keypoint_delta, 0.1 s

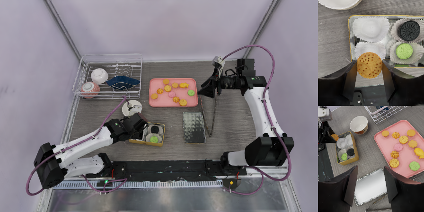R 186 662 477, -88 36 32, 41 22 88, 50. L -142 847 337, 6 84 54, 99 2 -14, 47. Camera 944, -2 86 50, 100 2 0

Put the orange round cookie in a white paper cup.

R500500500502501504498499496 L500509499492492512516493510
